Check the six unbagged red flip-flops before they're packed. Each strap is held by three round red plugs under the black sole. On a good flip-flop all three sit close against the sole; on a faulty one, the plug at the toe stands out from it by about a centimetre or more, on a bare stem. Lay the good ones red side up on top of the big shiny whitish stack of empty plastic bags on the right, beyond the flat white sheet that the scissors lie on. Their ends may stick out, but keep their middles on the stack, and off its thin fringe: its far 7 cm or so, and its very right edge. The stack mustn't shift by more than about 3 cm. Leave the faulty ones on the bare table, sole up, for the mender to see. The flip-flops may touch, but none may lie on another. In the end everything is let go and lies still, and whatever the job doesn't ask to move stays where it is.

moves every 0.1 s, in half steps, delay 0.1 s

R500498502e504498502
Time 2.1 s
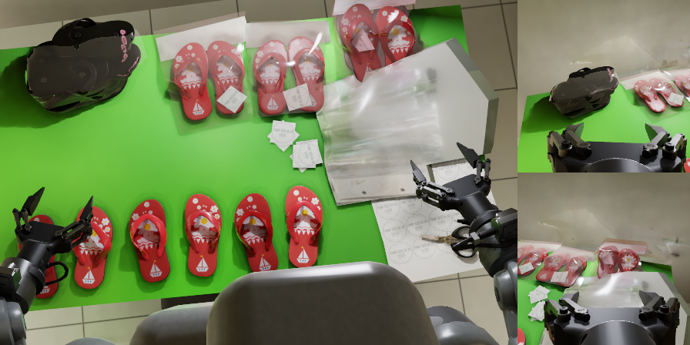C580 R575782310474557578594497533090e605713161 L414779292515559579599497484089e425736147

R501496508e513494509
R501492516e527488518
R500488524502498500500e540482529
R498484532e552476539
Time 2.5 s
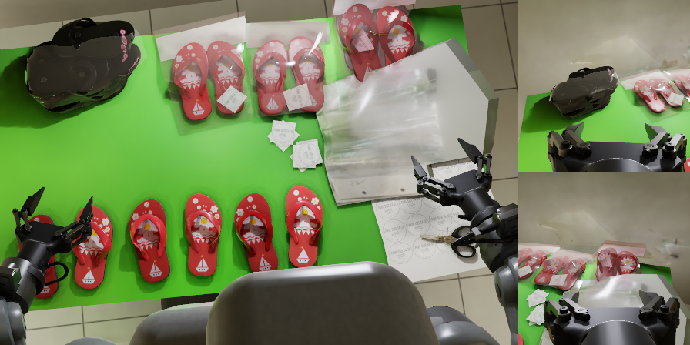C580 R575780313474556579595498533090e610711164 L414779292515559579599497484089e425736147

R498484538504498500500e563470552
R491482546e570466565
R485486549500498502500e575464581
R474482558500496504500e578462597
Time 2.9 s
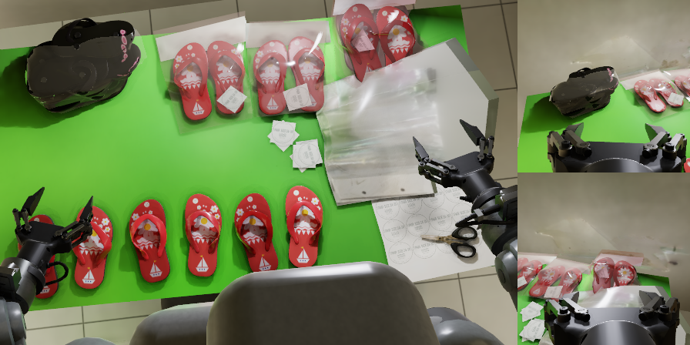C580 R575775322474554580595499531090e623705177 L414779292515559579599497484089e425736147

R466488560498496506500e575460611
R458494561496498506500e570460625
R446502561494498506500e561462638
R432510556490498505500e550466652
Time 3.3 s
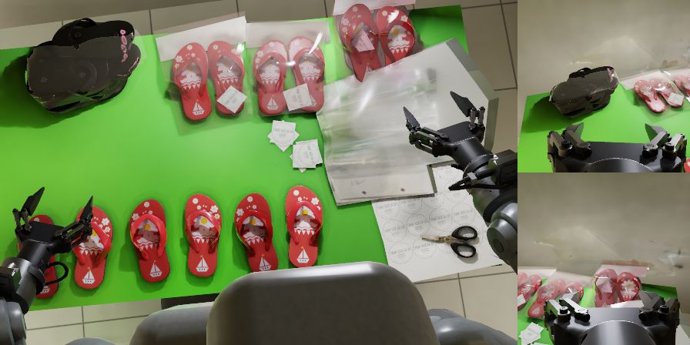C580 R568774335473555579595505529090e635698200 L414779292515559579599497484089e425736147

R421520549486498505500e538470663
R407530540484498507500e523476672
R396542527480498505500e505484679
R387554511476500502500e486494682
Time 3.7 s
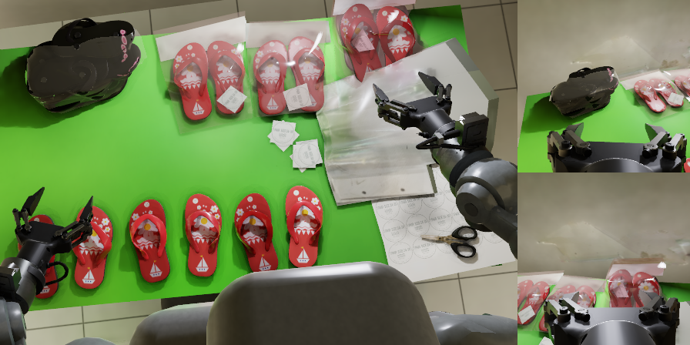C580 R556778343472561574596512525090e641694227 L414779292515559579599497484089e425736147

R378564490472500502500e469504678
R374572468468498500500e451510673
R375572450466496496500e435516666
R374572430464496494500e420524655
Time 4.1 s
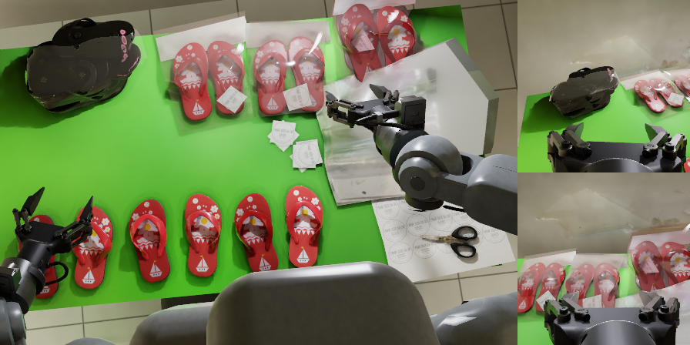C580 R533794338475578557597518517090e632695265 L414779292515559579599497484089e425736147

R380570408462494492500e407532642
R387564389463492488500e398536628
R398554375465492486500e391540613
R407544362465488484500e386542597
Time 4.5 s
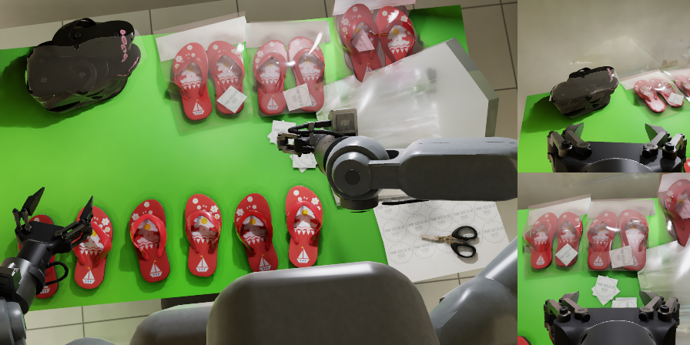C580 R513807316483593534598513514090e614701290 L414779292515559579599497484089e425736147

R423534357465486482500e385542581
R435522360467486482500e388540565
R448512366471486482500e393538551
R460502375475486484500e401536540
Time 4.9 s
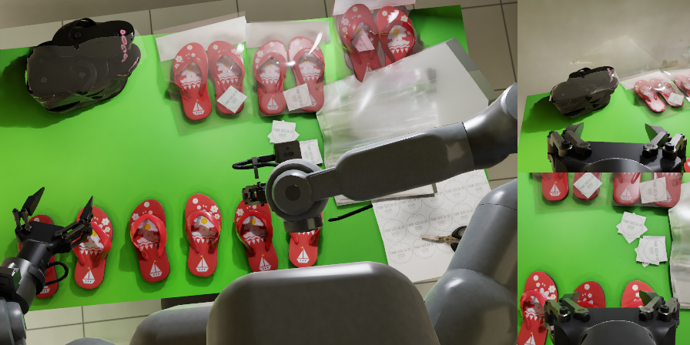C580 R503813287496599510598502519090e593709304 L414779292515559579599497484089e425736147

R471496388479488485500e412532528
R480492405483488487500e422528521
R485492423485488489500e437522514
R489492445489492491500e455516509
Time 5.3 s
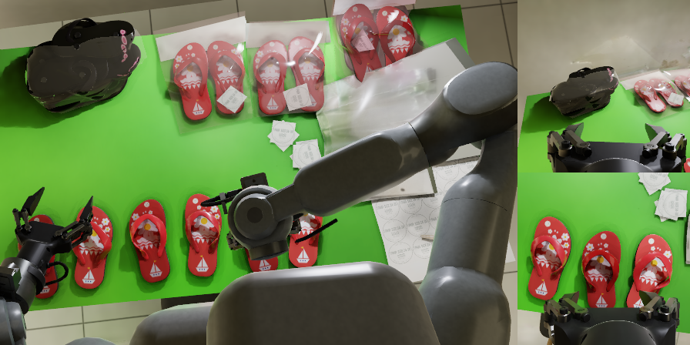C580 R500811267506600496596495527090e579714309 L414779292515559579599497484089e425736147

R492494469494496496500e472510504
R495498488e488504501
R500500496
hold
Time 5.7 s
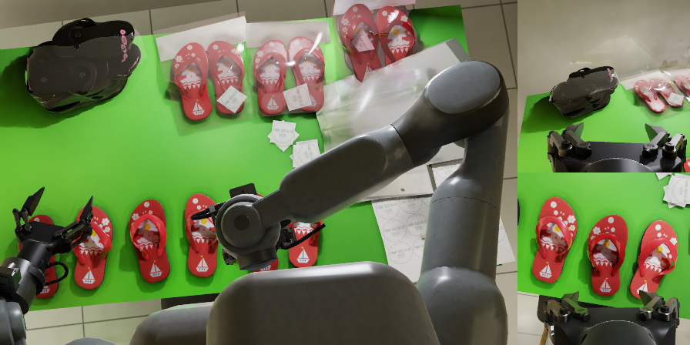C580 R499811263508599494596494529090e574716310 L414779292515559579599497484089e425736147

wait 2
R500526500498500498492
R498550504496500496492
R498562506494500494494
R498560506494502494500 Le474474492
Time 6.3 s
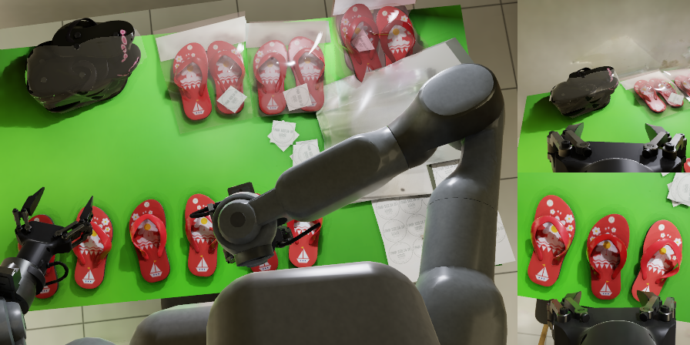C580 R499818264510599492595493529083e573718309 L414779292515559579599497484089e424735147

R498558506494502496500 Le468468492
R498558504496500496500 L502504496
R500552504
R500544500
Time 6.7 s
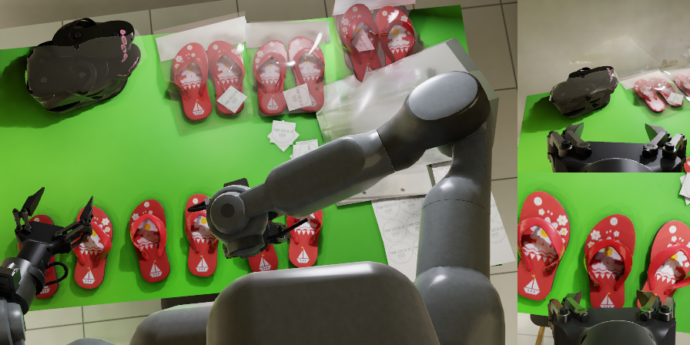C580 R499829265513599489595491528083e571723308 L414779292515559579599497484089e421732146

R502538498 Le466466494
R504538498 Le462460494
R502522498498500500461 L502506496
R502508498498500498461
